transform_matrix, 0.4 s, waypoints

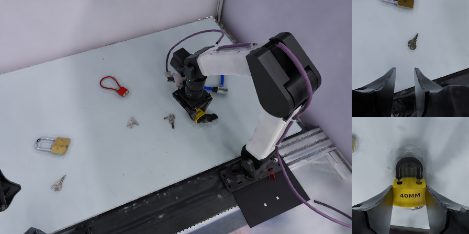R 255 -229 27, 11 3 -99, 31 -95 1, 43. L 151 311 183, 66 -22 -71, -32 -95 0, 25. Camera -111 -10 700, 48 -18 -86, -37 -93 -1
right matrix: 0.945 0.310 0.107 0.255 0.309 -0.951 0.029 -0.229 0.110 0.005 -0.994 0.027; gripper: 0.043
left matrix: 0.678 -0.318 0.663 0.151 -0.225 -0.948 -0.225 0.311 0.700 0.003 -0.714 0.183; gripper: 0.025

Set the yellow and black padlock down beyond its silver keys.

right matrix: 0.869 0.444 0.216 0.266 0.428 -0.896 0.120 -0.213 0.247 -0.012 -0.969 0.080; gripper: 0.000
left matrix: 0.678 -0.317 0.664 0.151 -0.224 -0.949 -0.223 0.311 0.700 0.002 -0.714 0.183; gripper: 0.026
